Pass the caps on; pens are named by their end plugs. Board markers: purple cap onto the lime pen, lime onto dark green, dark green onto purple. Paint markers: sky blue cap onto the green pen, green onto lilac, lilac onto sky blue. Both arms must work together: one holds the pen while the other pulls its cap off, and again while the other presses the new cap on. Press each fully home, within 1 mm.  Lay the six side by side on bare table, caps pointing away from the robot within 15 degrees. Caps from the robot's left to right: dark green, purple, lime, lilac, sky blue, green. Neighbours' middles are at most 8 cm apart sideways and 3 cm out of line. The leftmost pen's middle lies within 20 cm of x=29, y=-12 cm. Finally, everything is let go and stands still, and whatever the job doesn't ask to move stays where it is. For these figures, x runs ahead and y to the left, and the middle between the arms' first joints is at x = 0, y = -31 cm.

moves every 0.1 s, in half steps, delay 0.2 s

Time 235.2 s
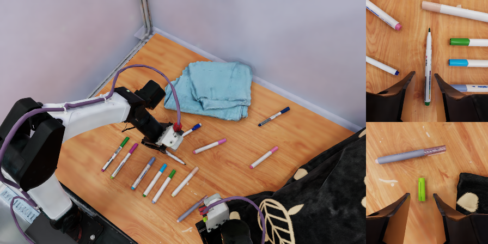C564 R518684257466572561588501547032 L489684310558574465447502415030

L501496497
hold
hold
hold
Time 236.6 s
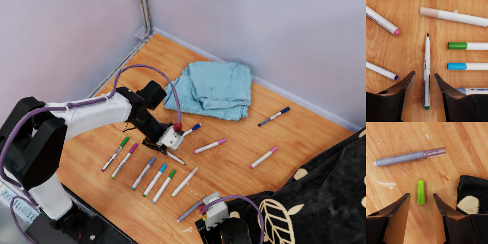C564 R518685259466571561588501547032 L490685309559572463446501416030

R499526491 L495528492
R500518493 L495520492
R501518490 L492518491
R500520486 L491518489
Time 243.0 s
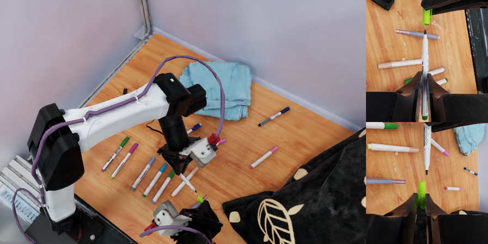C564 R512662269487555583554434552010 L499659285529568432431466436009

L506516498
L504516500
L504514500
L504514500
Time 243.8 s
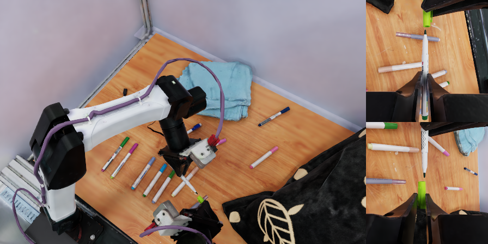C564 R512662269487555583554434552010 L500661284530566431429466438009

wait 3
L501498497
L501498494
L502498489500504500492
L504498483
L504498481500506500492
L504498481500506500492
L504498481
L504498483
L503498486
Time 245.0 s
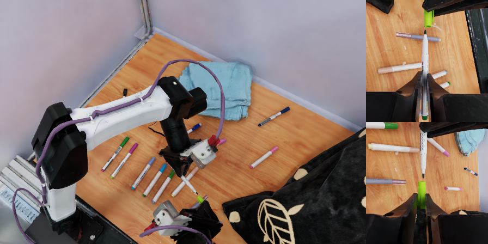C564 R512662269486555583554434553010 L500662284529565430429466438009

L501498487
L501498487
L502498489
L502498492
L500498496
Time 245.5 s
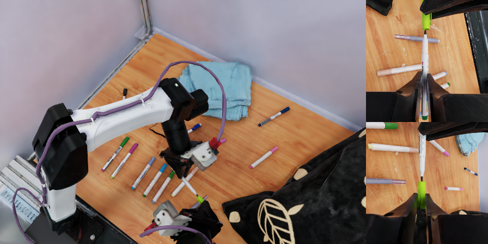C564 R512662269486555583554434553010 L500662282528565430428466439009

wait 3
L502496499
L506494498
L511494495
L514494491
R498500504 L514494489501498502492
R497498507 L514494489501494502492
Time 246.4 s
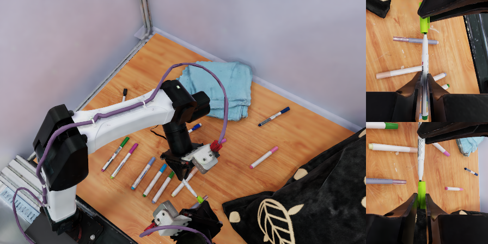C564 R511662269486555582554434553010 L501662281527565429427466440009

R495498510 L512494490501492502492
R492494514 L510494489501492502492
R492494514 L509492487502492499492
R491490515 L509488487503492498492
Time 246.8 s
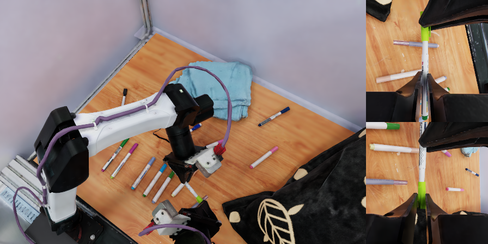C564 R511663270486556582553435554010 L502662279527565429428465440009

R488482515508500505491 L511482488502492496492
R483474518510498508491 L513478487498494494492
R472464523513494513491 L518472479495498492492
R460454527518492517491 L523470473491500486492
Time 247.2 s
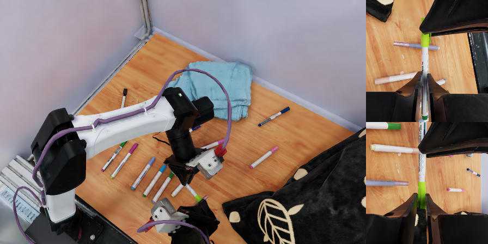C564 R510664270487557581553435554010 L503663278529566431430465437009

R447442536522488524491 L531464466488500481492
R434430542527484528491 L538458459484502479492
R422416549533480534491 L546452450481502474492
R408402556539478539491 L554446442476502470492
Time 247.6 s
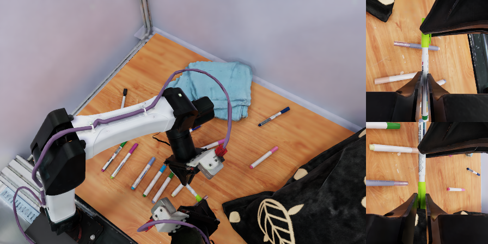C564 R511664270488557581553435554010 L503663278529566431431465437009

R409402555539478539491 L554444442476502470492
R417406548534478535491 L548448448478502473492
R417404548535478537491 L545446448477504472492
R417402548535478537491 L545446448477504472492
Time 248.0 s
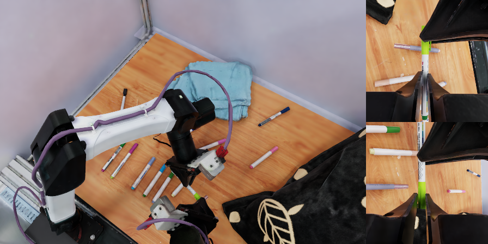C564 R510664272487556582554435553010 L504663278530565430431465437009

R448432530524486523491 L527458468488502481492
R480462513513494509491 L509472487497500492492
R494476506507498503491 L500478496501500497492
R508490497501502497491 L493484504506500501492
R508488497 L493484504
R506488498 L495484503
R502486499502498499491 L496482500
R500484500 L497482499503500498492
R500484500 L497482499
R500484500 L497482499
R500484500 L497482499
R500486500 L497482499
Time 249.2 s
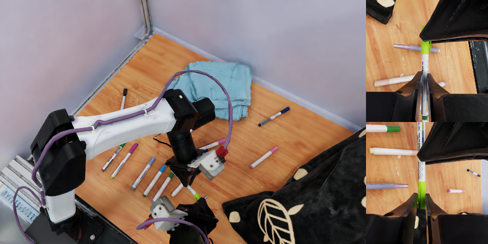C564 R510664271487556582554435553010 L504663278530565431431465437009

R500486500 L496482500
R500486500 L497484502
R500490500 L498488501
L498494501
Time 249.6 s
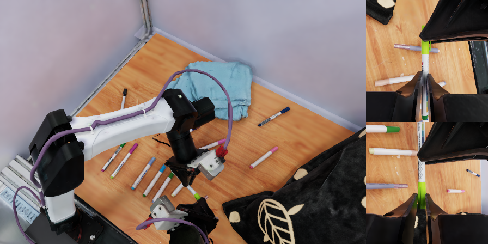C564 R510663271487556582554435553010 L504662278531566431431466437009

hold
hold
hold
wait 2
R503502501
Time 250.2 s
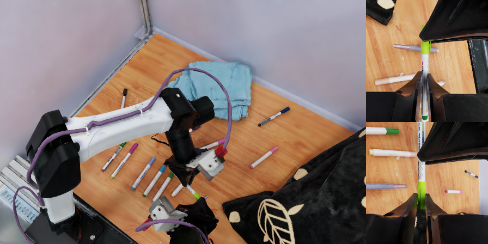C564 R509662271486556582553435553010 L503661278531566431430466437009

R503504501
R503504501
R503504501
R503504501500502500523
R503504501500502500523
R503504501500502500521
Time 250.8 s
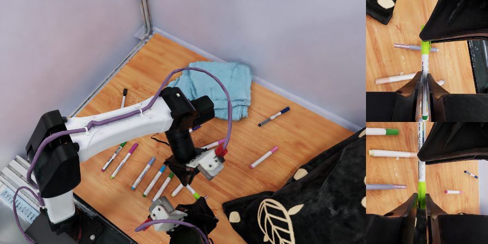C564 R509662272486555582553434553011 L503661278531566432431466436009

R503504501
R503504501 L501504502
R503504501 L501504502
R503504501 L501502502
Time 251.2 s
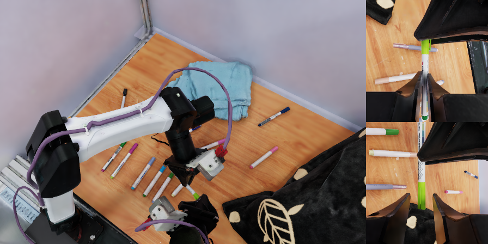C564 R509662272486555582553434553032 L503661277530566431431466437009

R504498488 L494506506502490499492
R506490475 L486510509503480498492
R508480460 L465518520510454496492
R508472445 L448520533515430493492
R509472447 L438522551521410492492
R515476457 L440528566523398492492
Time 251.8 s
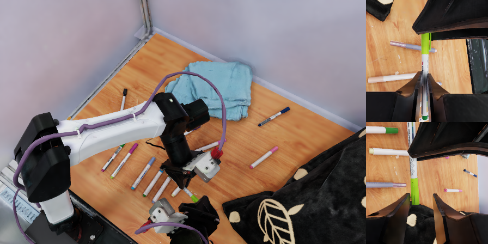C564 R509660270486555582553434553032 L500663276536566435437466430009

R513498468 L453532575527392490492
R509516473491500496500 L455536578528390492492
R508520479492500498500 L453534582527388495492
R504518481493500497500 L449530587527386495492
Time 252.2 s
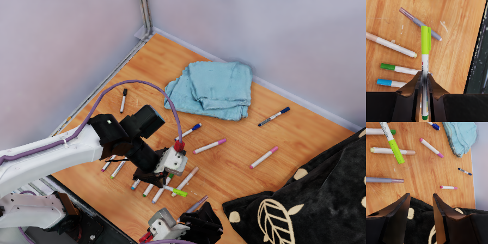C564 R510654266486552584554433550033 L487667279560571463473474407009

R504514483 L443530590526384500492
R502510485 L436532590525382503492
R503508486 L432530588525382506492
R501504490 L426532585525382506492
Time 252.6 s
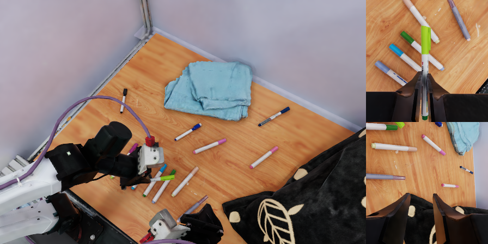C564 R511656265487554583554433552033 L477671286569573503520485403009

R501500494 L430530573523394507492
L433526571522402505492
L446538560519420504492
L456552554518436503492
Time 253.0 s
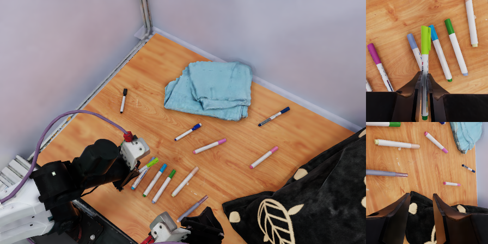C564 R511657263487555582553434553033 L468676294555574539563495422009

L472560541514456500492
L485558536514470496492
L499540532515480493492
L505524530515486490492
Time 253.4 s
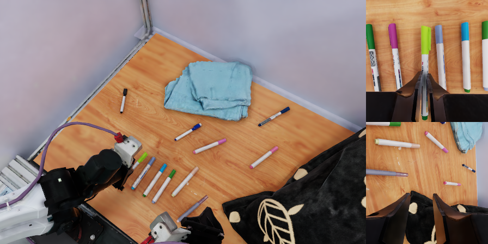C564 R511657263487555582553434553033 L461684298539575554580501440009

L509508530515488490492
L506506525514490491492
L499506522511490495492
L497504518511492495492
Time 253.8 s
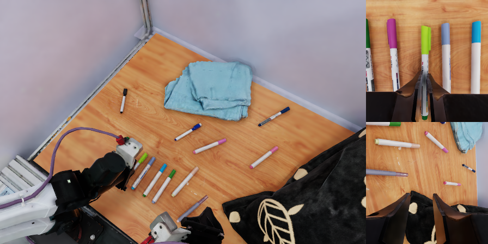C564 R511657263487555582553434553033 L461690299538574556582501443009

L495502518511492498492
L495504518509492499492
L494502516509492499492
L495502515509492499492
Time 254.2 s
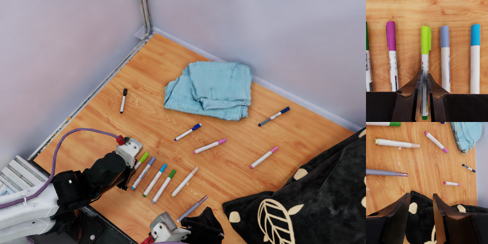C564 R511657263487555582553434553033 L462690300539573557582500443009

L496500512506494498492
L497500507
hold
hold
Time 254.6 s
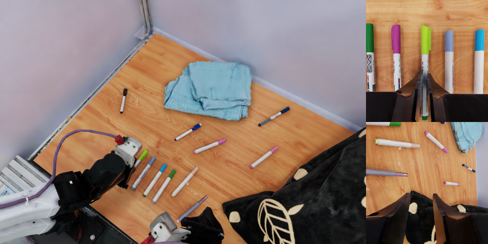C564 R511657263487555582553434553033 L462690302538570560584502446009

hold
hold
L499504498
L499502498
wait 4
L499502498498500501516
L499502498498500501516
L499502498498500501514
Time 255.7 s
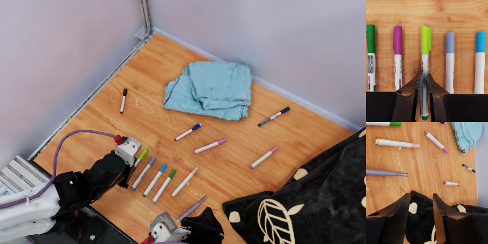C564 R511657263487555582553434553033 L462690302538570561584502446010

hold
hold
hold
hold
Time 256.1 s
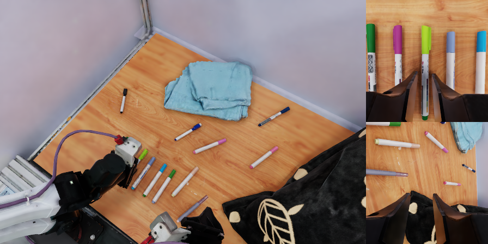C564 R511657263487555582553434553033 L461690302537570561584502446024

R511494498498506508538 L503494501501502497500
R524486497497514514538 L506486501503502493500
R556468488491532531528 L509476504505502490500
R586454479486548545500 L513466509510500486500
R611440463484562560500 L514458510510500486500
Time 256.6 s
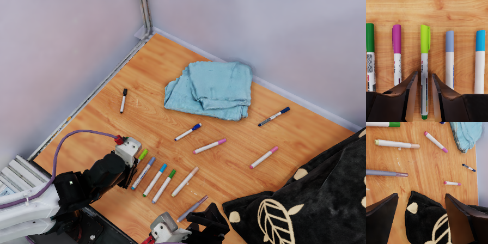C564 R512656263487555583556435551070 L462690302538570561584501446024

R618430447484568569500 L512452511509500487500
R618438421487566572500 L499420517506502491507
R617448400485564573500 L492388524506506494507
R601462391486556568500 L472354541506512498540
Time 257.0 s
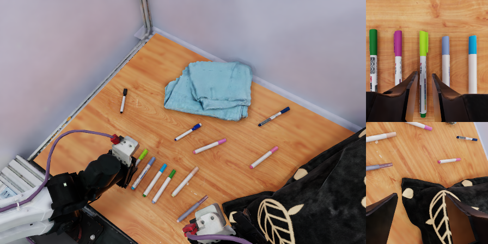C564 R530645259499554584583454530070 L462686302542566562584498446024

R584470390489548561500 L450348548505524504540
R558482404490536551500 L436374541501530513531
R540490418489528547500 L441396526498538515506
R520496442490516537500 L465420508495544515500
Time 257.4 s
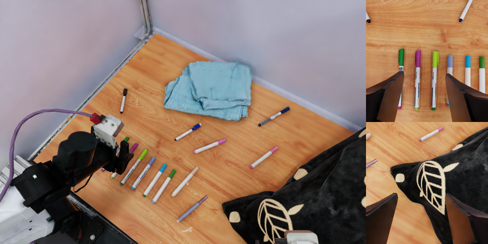C564 R550635245511553584598481499070 L456664311542561567586496450067

R508498460492508529500 L481432503498544511500
R492502477491500520500 L493446500500538507500
R484498486495496515500 L499454498505532504500
R485494495498496511500 L505466497507526503500
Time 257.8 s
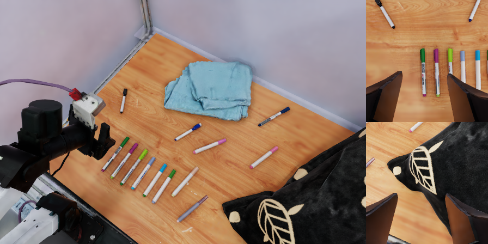C564 R556634236515555582599495485070 L447653315543567560582499442069

R489494498498496508500 L507468500510518501500
R492492498498498508500 L509472504511514498500
R493492497497498507500 L509472506511510498500
R494494499499498506500 L508470509512510497500
